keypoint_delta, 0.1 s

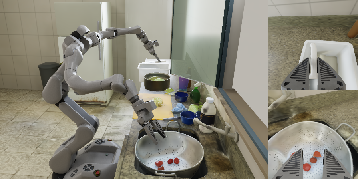R 139 692 1116, 53 74 -42, -61 0 -79, 69. L 262 565 2437, 57 81 14, 7 12 -99, 26. Camera 920, 0 34 94, 100 0 0

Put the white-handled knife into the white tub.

R500500500503500504497500496 L510533500499500507500502494
